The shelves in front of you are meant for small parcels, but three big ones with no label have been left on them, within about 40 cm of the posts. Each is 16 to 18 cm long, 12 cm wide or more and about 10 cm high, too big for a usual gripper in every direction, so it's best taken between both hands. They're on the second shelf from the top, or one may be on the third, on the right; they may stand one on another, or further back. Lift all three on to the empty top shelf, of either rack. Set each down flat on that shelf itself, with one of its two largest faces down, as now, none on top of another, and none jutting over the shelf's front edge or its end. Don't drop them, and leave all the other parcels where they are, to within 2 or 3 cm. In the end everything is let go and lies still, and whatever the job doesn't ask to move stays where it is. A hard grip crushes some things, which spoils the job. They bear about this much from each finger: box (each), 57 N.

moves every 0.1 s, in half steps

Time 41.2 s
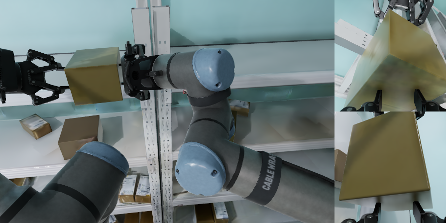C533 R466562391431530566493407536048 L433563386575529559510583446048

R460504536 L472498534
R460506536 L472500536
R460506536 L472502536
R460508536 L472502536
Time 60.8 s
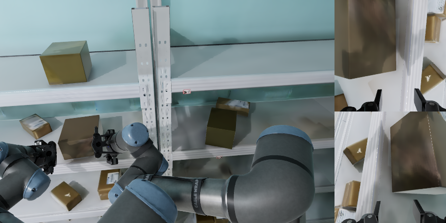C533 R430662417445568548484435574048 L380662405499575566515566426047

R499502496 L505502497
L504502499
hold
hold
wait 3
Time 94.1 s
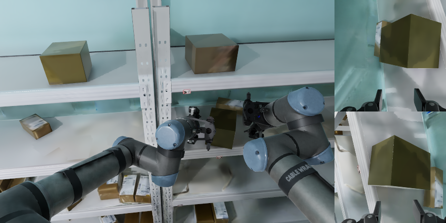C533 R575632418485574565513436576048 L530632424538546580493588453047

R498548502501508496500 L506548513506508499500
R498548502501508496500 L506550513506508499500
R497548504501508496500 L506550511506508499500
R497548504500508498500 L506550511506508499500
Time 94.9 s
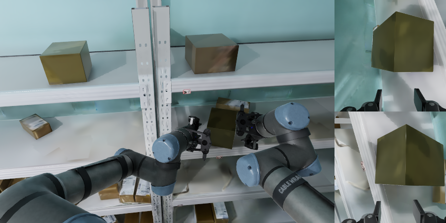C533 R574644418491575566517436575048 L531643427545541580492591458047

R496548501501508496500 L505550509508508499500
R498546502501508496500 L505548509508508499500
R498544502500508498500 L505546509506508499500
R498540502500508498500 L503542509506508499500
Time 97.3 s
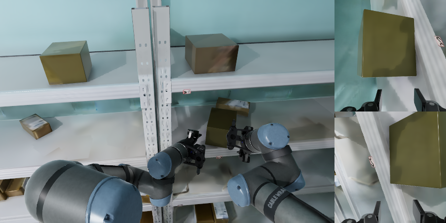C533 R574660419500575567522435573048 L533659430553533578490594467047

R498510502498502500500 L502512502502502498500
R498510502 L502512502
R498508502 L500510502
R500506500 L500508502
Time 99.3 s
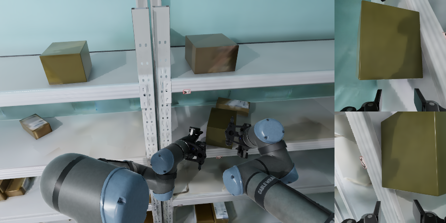C533 R575662427501575566522436573048 L536660437554532578490594468047

R510498550 L519496545
R510496550 L519498545
R510496550 L519498545
R511496548 L519498545
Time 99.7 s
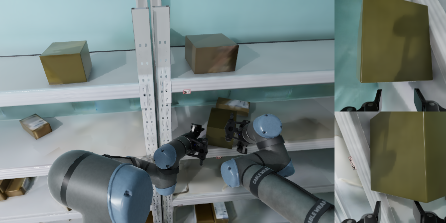C533 R576662433501575566522436573048 L538660443554532578490594468047

R511496546 L518498543
R510498540 L515498537
R509498536 L515498535
R507498533 L513500530
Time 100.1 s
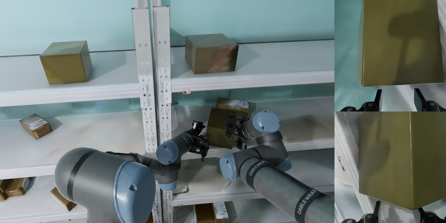C533 R577662438501575566522436573048 L540660447554532578490594468047

R505496531 L514500528
R504496525 L511500522
R501496522 L514498516
R495496519 L515498510
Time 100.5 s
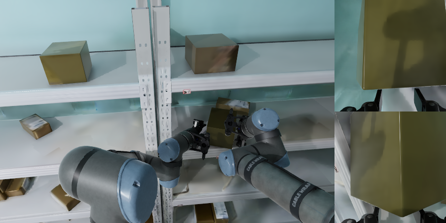C533 R577662441501575566522436573048 L541660450554532578490594468047

R492498515 L516498504
R490498511 L516498500
R491498509 L514498500
R491496507 L512498498
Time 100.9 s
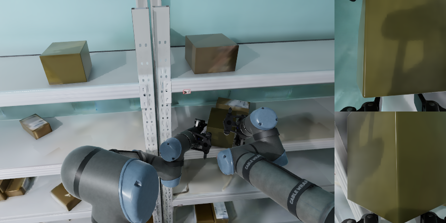C533 R577662442501575566522436573048 L543660451554532578490594468047

R491496505 L510500500
R491496505 L510500498
R493494503 L509498497
R493492503 L509494497
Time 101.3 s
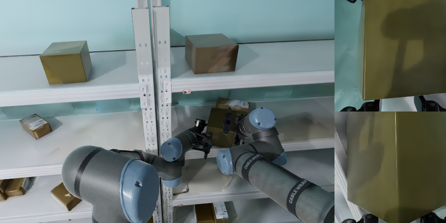C533 R576662442501575566522436573048 L543660451554532578491594468047

R494486501 L509488497
R496482501 L507484497
R496472501 L507474495
R496464501 L507464495
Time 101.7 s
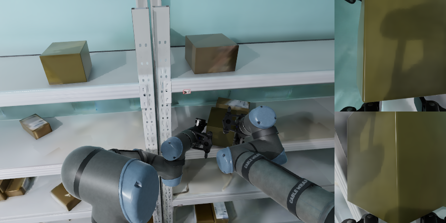C533 R576661442501576566522436573048 L543659451554532578490594468047

R496468501 L507468495
R496474501 L507474495
R496482501 L507482497
R496488501 L507488497
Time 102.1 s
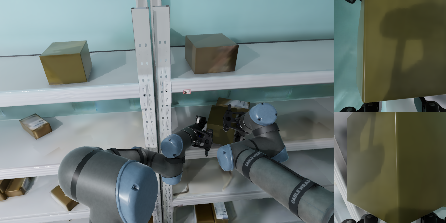C533 R576658442501575566522436573048 L543657451554532578490594468047

R496492501 L507492497
R496492501 L507494495
R496494501 L505494495
R496494501 L505494495
R496494501 L505494495
R496494501 L505494495
R496494501 L505494495
R496494501 L507494497
R496494501 L507494497
R496494501 L507496497
R496494501 L507496497
R497486491 L508488487
R500480484 L512482478
R504474474 L515476468
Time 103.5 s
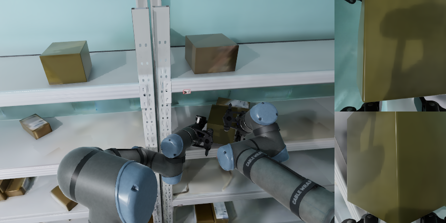C533 R576657442501575566522436573048 L544655450554532578490594468047

R505472468 L516472462
R508470465 L517470458500500500500
R508470465 L517470456
R508468463502498500500 L517470454
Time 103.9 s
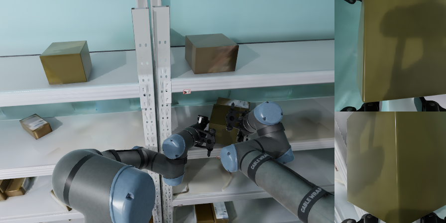C533 R577654438501575566522436573048 L545652446553532578491594468047

R508468463 L517470454
R508468463 L517468454500500500500
R508468463502496500500 L517470456
R508468463 L517470456
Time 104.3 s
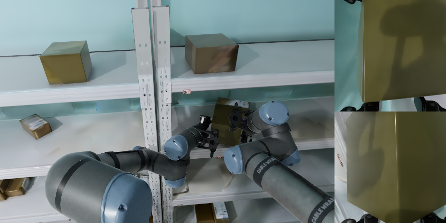C533 R579651434501575566522435573048 L546649442553532579491594468047

R506468462 L517470456500498500500
R506468462 L517470456
R508470463 L517470454
R508470463500496502500 L517468454
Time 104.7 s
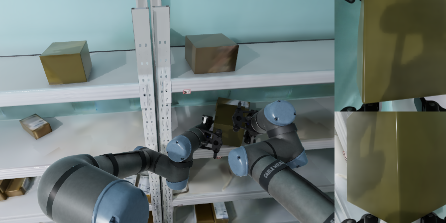C533 R580647429501575566521435573048 L547645437552532579491594468047

R508470463 L517468454
R508468463 L519468454
R508468463 L519468454
R508468463 L517470454
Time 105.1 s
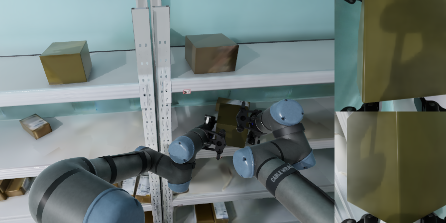C533 R581645425500575566521435574048 L549643433551532580491594468047

R508468463 L517468454500500500500
R508468463502496502500 L517468454
R508468463 L517468454
R508466463 L517468454
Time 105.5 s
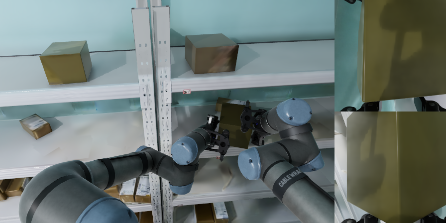C533 R583641420499575566520435574048 L550639428551532580491594468047

R508468463 L517470454500500498500
R508468463 L517470454
R508468463 L517470454
R506468462500496500500 L517470454500500498500
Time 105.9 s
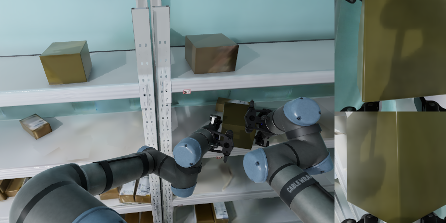C533 R584638416499575566520435574048 L551636423550532580491594468047

R506468462 L517468454
R506466462 L519468454
R506466462 L519468454500500500500
R506466462 L519468454
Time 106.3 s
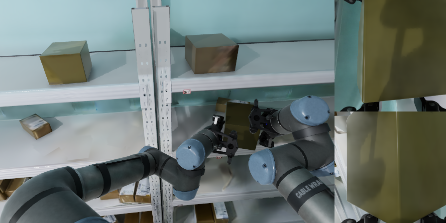C533 R586634411499575566519436574048 L553632418550532581492594468047

R508466463 L517468454
R508468463502496502500 L517468454
R508468463 L517468454500500500500
R508466463 L517466454
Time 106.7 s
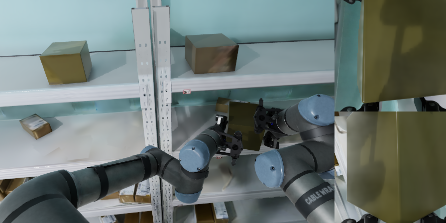C533 R587631407498575566519436574048 L554629414549532581492594468047

R506466462 L517466456
R506464464 L517464456
R506464464 L517466458500500498500
R505462466 L517464458
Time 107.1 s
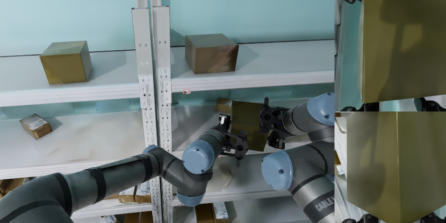C533 R589627402498575566518435574048 L555625409548532581492594468047

R505460468500496502500 L516462460
R505458468 L518460460
R505458470 L518458462
R504456472 L518456464500500500500
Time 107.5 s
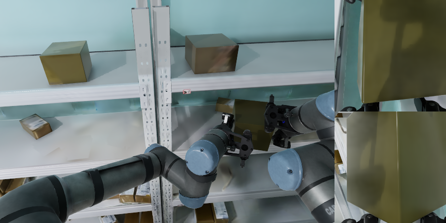C533 R590623398497575566518436574048 L557621405548532582492594468047

R504454474 L515456468
R504454476 L515454470
R501452478 L515454470
R501452480502496500500 L514452474
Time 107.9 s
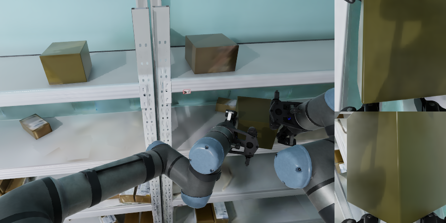C533 R591619396497575566518436575048 L558617402547532582492594468047

R500450484 L512450476
R500448486 L512450478
R500448488 L511450479
R500448490 L511448481
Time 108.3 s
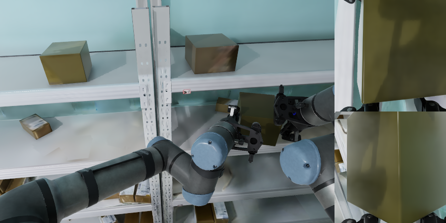C533 R592613394497575566517435574048 L558611400547532582492594468047

R497448491 L510448485
R497448495 L510448487
R497448495 L510448489
R496448497 L510448489
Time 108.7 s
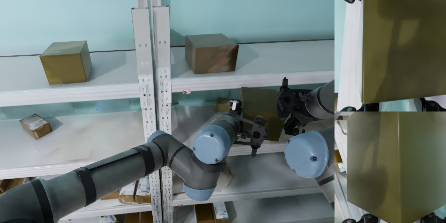C533 R592606393497575566517435574048 L559605399547532582492594468047

R496448497 L510448489
R496448497 L510448489
R496448497 L510448489500500498500
R496448497 L509448491
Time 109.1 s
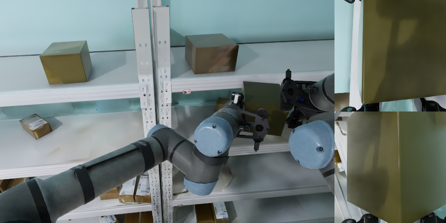C533 R592600392497575566517435574048 L559599399547532582492594468047

R496448499 L509448491
R496448499 L509448491
R496448499 L509448491
R496448499 L509448491
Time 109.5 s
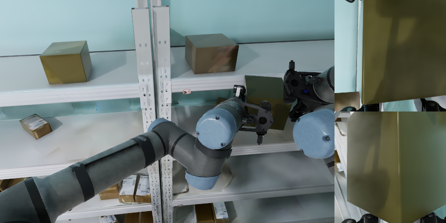C533 R593594392497575566517435574048 L559593399546532583493594468047

R496448499 L507446491
R496448499 L507448491
R496448499 L507448491
R496448499 L509448491
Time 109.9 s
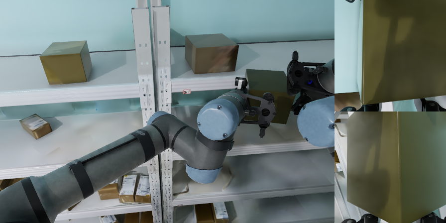C533 R593588392497575566517435574048 L560587398546532583493594468047

R496448499 L509448491
R496448499 L509448491
R496448499 L509448491
R496450499 L509448491
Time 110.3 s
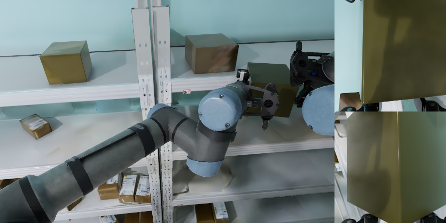C533 R593582392497575566517435574048 L560581398546532583493594468047

R496450499 L509448491
R496450499 L509450491
R496450499 L509450491
R496450501500496502500 L511450494
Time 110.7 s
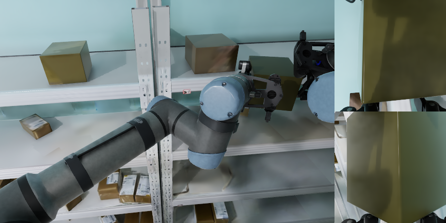C533 R594576392497575566517435574048 L560575398546532583493594468047

R496450501 L511450494
R497452506 L512452498
R498452510 L512452502500500500500
R500456516500496502500 L515456506
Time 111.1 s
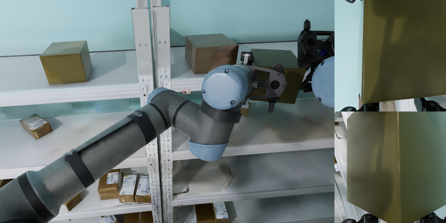C533 R594571392496575566516435574048 L560569398546532583493594468047

R503458523 L516458513
R504464529500494502500 L518464517500498500500
R505468533500492502500 L519470523
R506476539500492502500 L520478527498498500500
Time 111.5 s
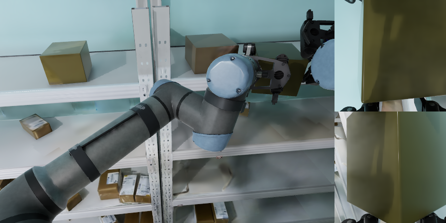C533 R595566396495575566515435575048 L562564401545532584493594468047

R505482543500492502500 L519484531498496500500
R505486543500492502500 L521488534
R505492545502492502500 L521492536
R507494548502492502500 L521496536500496500500
